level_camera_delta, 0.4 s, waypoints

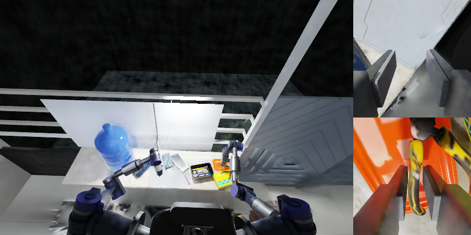R 441 1310 697, 0 100 0, -30 0 -95, 15. L -143 1192 557, -1 100 0, 52 1 -85, 30. Camera 1354, 1 71 70, 100 -1 0

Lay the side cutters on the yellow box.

R497431475501513500485 L500500500500500500499
